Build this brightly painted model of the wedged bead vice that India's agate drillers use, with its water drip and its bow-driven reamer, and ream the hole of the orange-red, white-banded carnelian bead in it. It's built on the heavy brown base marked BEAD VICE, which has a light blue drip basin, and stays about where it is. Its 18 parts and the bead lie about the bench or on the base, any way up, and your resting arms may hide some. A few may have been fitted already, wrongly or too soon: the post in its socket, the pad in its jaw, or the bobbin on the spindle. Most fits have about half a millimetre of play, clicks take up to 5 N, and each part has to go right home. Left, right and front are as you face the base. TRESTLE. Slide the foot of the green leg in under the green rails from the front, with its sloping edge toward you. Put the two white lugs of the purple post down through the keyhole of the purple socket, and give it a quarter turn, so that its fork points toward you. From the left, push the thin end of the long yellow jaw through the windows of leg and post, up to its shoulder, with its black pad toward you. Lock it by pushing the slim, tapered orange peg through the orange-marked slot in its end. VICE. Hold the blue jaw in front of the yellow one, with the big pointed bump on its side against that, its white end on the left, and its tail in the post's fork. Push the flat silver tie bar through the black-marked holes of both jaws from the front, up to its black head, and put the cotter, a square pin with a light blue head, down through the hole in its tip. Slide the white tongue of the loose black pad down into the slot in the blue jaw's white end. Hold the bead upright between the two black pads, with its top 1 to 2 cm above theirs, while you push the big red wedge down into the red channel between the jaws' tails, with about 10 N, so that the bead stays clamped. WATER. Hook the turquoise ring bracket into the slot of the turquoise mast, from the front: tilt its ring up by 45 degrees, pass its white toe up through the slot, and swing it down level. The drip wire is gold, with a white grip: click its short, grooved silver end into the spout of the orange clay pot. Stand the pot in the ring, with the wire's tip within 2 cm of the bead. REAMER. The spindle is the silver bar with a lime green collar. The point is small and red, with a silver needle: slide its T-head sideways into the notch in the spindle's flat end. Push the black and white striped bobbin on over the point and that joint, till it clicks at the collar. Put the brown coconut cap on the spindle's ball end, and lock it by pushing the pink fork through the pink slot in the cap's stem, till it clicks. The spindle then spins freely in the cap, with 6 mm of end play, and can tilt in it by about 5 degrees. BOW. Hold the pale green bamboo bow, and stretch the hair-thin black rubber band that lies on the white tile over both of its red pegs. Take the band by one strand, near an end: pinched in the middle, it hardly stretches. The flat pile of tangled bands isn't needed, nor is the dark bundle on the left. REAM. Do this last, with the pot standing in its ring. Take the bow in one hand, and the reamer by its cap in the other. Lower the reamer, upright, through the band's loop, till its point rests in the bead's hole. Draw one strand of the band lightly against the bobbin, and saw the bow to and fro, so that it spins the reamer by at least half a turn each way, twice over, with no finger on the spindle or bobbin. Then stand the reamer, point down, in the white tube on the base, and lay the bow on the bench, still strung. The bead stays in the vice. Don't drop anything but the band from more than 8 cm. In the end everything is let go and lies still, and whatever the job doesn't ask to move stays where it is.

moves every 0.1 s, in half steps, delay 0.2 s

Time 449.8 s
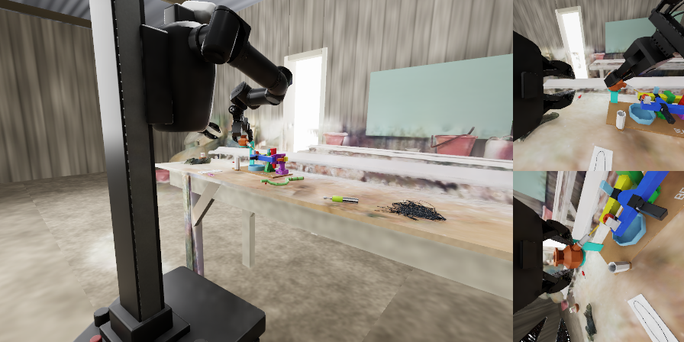C510 R480527625507572569400502509058e520466511 L445515628559545567470589467028e338448588

hold
R500502500500500500517
R500502500500500500517
R500502500500500500514
R500500500500500500506
